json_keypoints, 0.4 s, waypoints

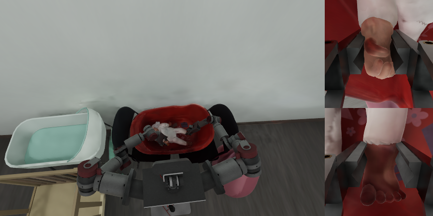R 453 -239 95, 8 43 -90, 92 -37 -10, 32. L 339 -20 177, -7 -41 -91, 81 -55 19, 24. Camera -114 37 1628, 49 -3 -87, -10 -99 -2
{"right": {"points": [443.6, -290.3, 202.8, 428.8, -229.3, 97.3, 476.5, -248.4, 92.2]}, "left": {"points": [346.6, 29.2, 286.6, 356.3, -31.8, 181.4, 320.9, -7.7, 173.2]}}

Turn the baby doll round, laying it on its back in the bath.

{"right": {"points": [444.0, -295.5, 173.8, 443.9, -238.4, 67.8, 462.2, -246.1, 65.5]}, "left": {"points": [349.1, 33.2, 263.8, 347.7, -22.2, 156.8, 331.5, -11.1, 153.2]}}
